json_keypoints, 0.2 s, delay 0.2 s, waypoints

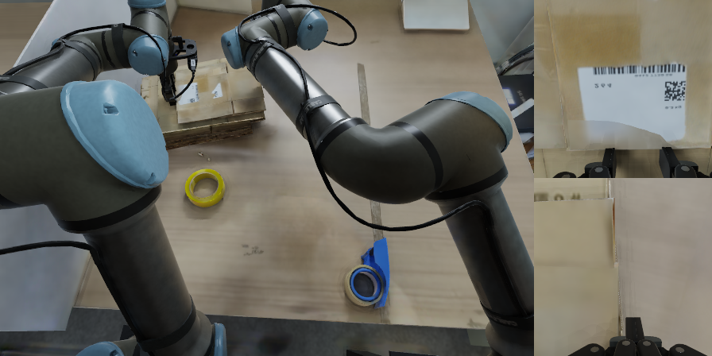R 770 107 89, -4 17 -98, 26 -95 -17, 0. L 698 378 98, -3 12 -99, -97 -26 0, 40. Camera 105 7 788, 44 9 -89, 9 -99 -5
{"right": {"points": [774.5, 87.0, 207.5, 767.0, 116.7, 91.0, 772.2, 97.7, 87.6]}, "left": {"points": [701.5, 364.0, 217.0, 669.2, 370.3, 97.8, 726.8, 385.8, 97.9]}}

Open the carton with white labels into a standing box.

{"right": {"points": [774.3, 87.4, 206.9, 766.8, 116.8, 90.3, 772.0, 97.8, 86.9]}, "left": {"points": [703.1, 354.4, 222.9, 671.3, 359.7, 103.5, 729.0, 375.2, 103.7]}}
